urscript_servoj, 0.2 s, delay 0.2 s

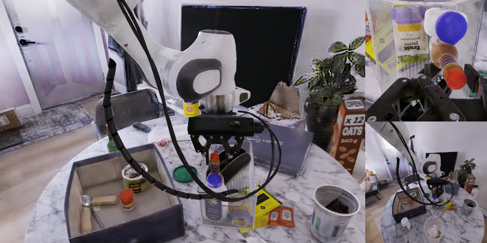R joints -5 31 -6 -109 5 142 -43, 629 -108 159, 2 0 -100, -48 88 -1, 49. Camera 148 -410 589, 67 58 -47, 63 -77 -6
servoj([-0.0790, 0.5402, -0.0968, -1.8974, 0.0899, 2.4817, -0.7442])
rq_move(112)

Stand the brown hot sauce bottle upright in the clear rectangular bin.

servoj([-0.0686, 0.3877, -0.1117, -1.8761, 0.0620, 2.2864, -0.7328])
rq_move(0)
